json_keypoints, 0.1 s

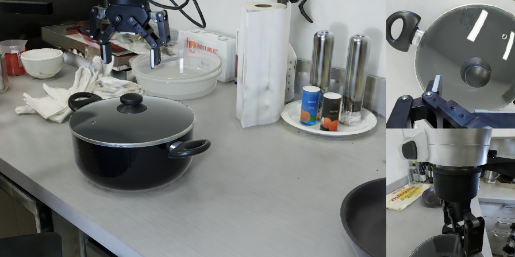R 342 403 227, -1 0 -100, -85 53 1, 88. Camera 220 -500 504, 24 88 -41, 97 -26 0
{"arm": {"points": [343.5, 403.2, 347.3, 388.3, 374.3, 227.0, 296.5, 431.2, 227.6]}}

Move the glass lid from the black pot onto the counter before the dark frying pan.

{"arm": {"points": [347.4, 417.0, 344.3, 393.4, 390.0, 224.0, 300.3, 444.7, 224.5]}}
